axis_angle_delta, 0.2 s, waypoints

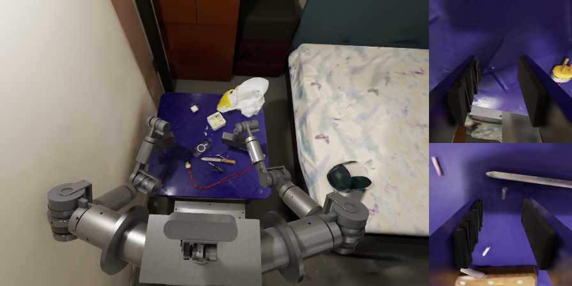R 538 -138 30, 1 3 -100, -19 -98 -3, 31. L 437 293 103, -29 -11 -95, 35 -94 0, 30. Camera -28 -27 1398, 40 1 -92, 5 -100 1

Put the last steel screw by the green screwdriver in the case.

right position: 0.1 -0.1 -0.7; rotation: 0.31 0.37 -0.88 0.1; gripper: 2.4
left position: 0.0 0.0 0.0; gripper: 3.0
